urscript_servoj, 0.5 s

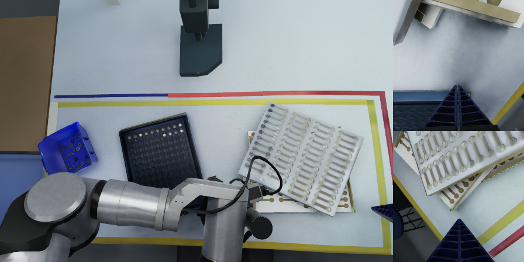R joints 16 -80 3 -104 -102 64 -136, 202 -372 81, 3 46 -89, 68 -66 -32, 0. L joints -63 23 -82 -104 54 88 67, 208 19 15, -1 5 -100, -96 -27 0, 5. Camera 305 1 717, 14 10 -99, 1 -100 -10
servoj([0.2771, -1.3965, 0.0543, -1.8160, -1.7821, 1.1111, -2.3709]) # right
rq_move(255) # right
servoj([-1.0973, 0.3983, -1.4334, -1.8088, 0.9448, 1.5399, 1.1661]) # left
rq_move(242) # left

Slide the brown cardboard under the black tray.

servoj([-1.0972, 0.3970, -1.4378, -1.7998, 0.9418, 1.5351, 1.1726]) # left
rq_move(245) # left
